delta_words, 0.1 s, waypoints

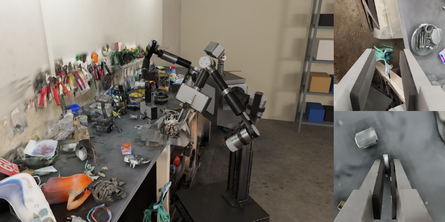R -124 792 1854, 0 100 1, -57 0 82, 5. L 69 519 1289, -43 90 -9, -81 -34 47, 18. Camera 805, 0 34 94, 100 0 0

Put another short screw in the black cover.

R right 2 up 2 tipaway 0 close 5 L down 2 tipaway 0
